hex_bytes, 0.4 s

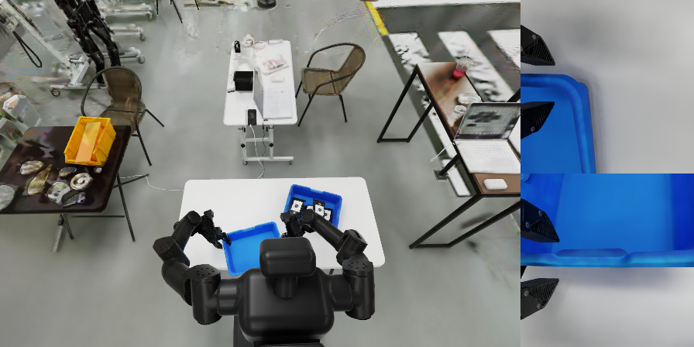R 89 1482 452, -23 95 -20, 93 28 25, 43. L -230 1480 488, 31 95 -10, 93 -28 25, 43. Camera 1540, -2 84 54, 100 2 0

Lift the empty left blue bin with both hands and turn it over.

7FD80687B8008008009F97FF7FF87B800800800A38
